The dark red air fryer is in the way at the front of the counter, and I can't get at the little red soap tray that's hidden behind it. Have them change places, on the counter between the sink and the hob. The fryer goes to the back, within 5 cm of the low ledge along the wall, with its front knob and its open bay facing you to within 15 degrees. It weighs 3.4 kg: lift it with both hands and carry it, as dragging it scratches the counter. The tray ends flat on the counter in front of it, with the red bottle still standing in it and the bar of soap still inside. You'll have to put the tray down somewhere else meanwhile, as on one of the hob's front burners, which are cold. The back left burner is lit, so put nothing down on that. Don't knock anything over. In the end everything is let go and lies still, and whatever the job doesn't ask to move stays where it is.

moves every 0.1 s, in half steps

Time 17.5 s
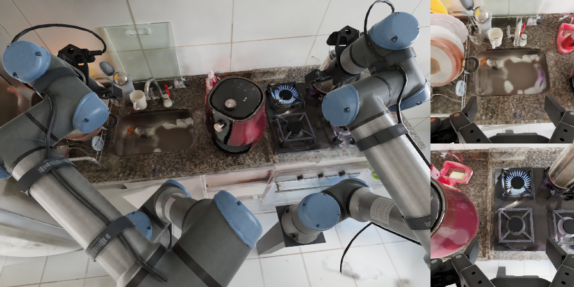C559 R587641391494589545599501510087 L408638374496587549600500508088

R489502506501500504500 L513514503502506499500
R476506512505498509500 L524526504503512497500
R458512522506496516500 L546550508507524496490
R451514525508496519500 L559562511511530494490
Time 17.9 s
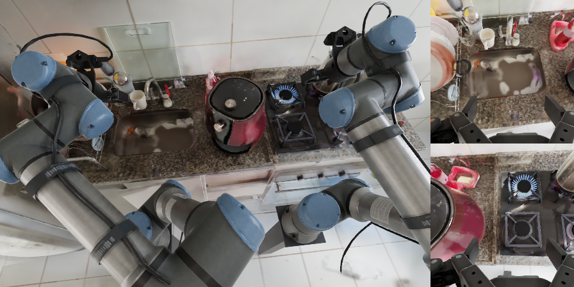C559 R582642394488587547599508512087 L413644375503586551600498499083

R442516530509496524500 L577584514514540491481
R440516531510496525500 L585592515514544491490
R438518531510494525500 L591600515516548492481
R440516531509494524500 L591598515516548492490
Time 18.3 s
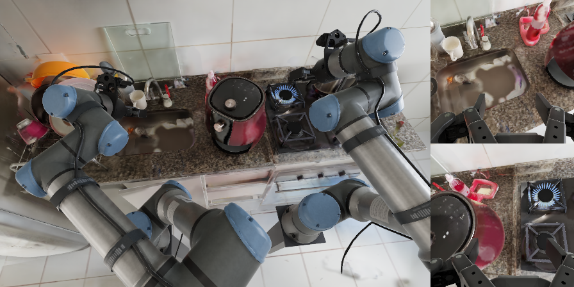C559 R571645399473581553596522516087 L429661378522580555595494471064

R439518530509494524500 L591598515516550492481
R439518533509496524500 L592600514516550492490
R438518531510496525500 L592602514515552490481
R439516533510496525500 L592600514515550490490
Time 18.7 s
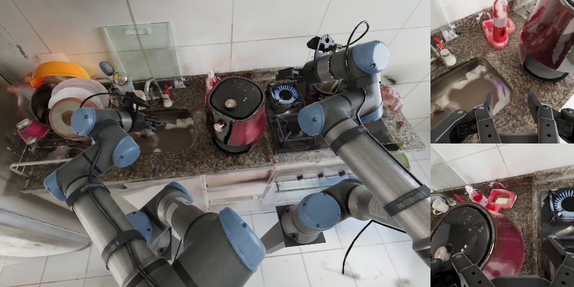C559 R562647404461573556592534520087 L443677380541574554583493445049

R438516531509494526500 L591600515515550490481
R438518531508494525500 L591600513515550490490
R439518530509494524500 L590600514515550490482
R440518531510496525500 L591598513515548490490
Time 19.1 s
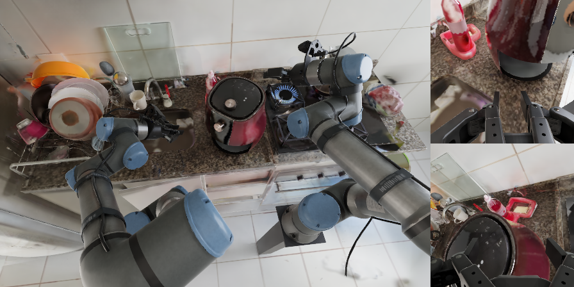C559 R550650410448562559585547526087 L460695383562566543561495421030

R445516528509496524500 L579586510514540491485
R451514525507496520500 L569574508511534494493
R463510518506496513500 L546552506507524496492
R470510514503498510500 L535538505505518496500
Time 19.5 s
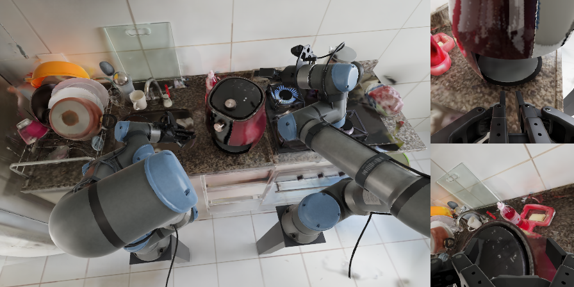C559 R541652415439551561577556531087 L473710384573560533541499409015

R485506507 L517518502503508497500
R493504504 L508506501
hold
hold
